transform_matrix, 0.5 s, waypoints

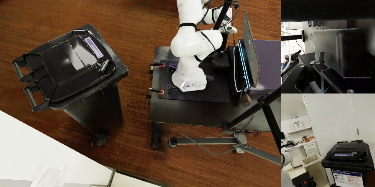R -261 -197 42, 11 89 -45, -6 -45 -89, 70. Camera 229 645 1049, 3 -46 -89, -100 -6 -1
matrix: 0.993 -0.055 0.105 -0.261 -0.119 -0.446 0.887 -0.197 -0.002 -0.893 -0.449 0.042; gripper: 0.070

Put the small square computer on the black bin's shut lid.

matrix: 0.993 -0.050 0.111 -0.263 -0.121 -0.366 0.923 -0.195 -0.005 -0.929 -0.369 0.055
